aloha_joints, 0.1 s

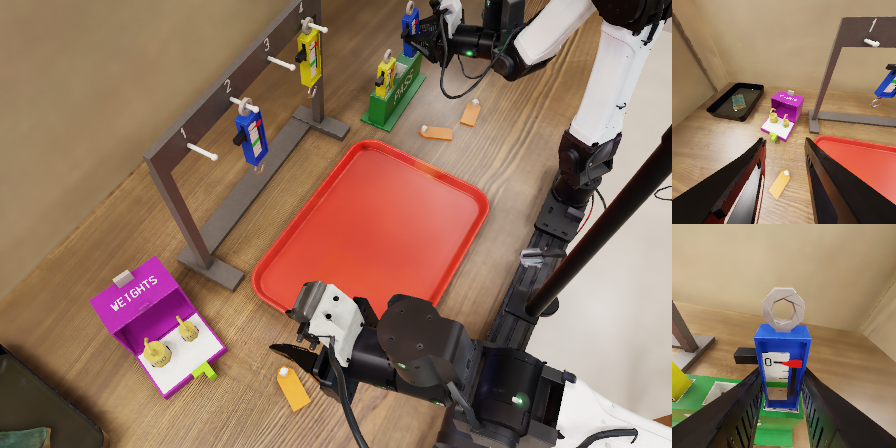R joints -32 103 31 56 -31 -18, 409 -395 133, 98 2 -22, 5 -99 16, 36. L joints 8 26 27 -22 -2 0, 249 287 246, 93 15 -34, 16 -99 0, 39. Camera 110 415 794, 26 -44 -86, -86 -51 0
[0.133, 0.446, 0.474, -0.383, -0.031, -0.002, 0.42, -0.553, 1.797, 0.546, 0.985, -0.549, -0.307, 0.39]

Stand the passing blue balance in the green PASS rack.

[0.133, 0.446, 0.474, -0.383, -0.031, -0.002, 0.42, -0.576, 1.865, 0.529, 1.107, -0.579, -0.206, 0.27]
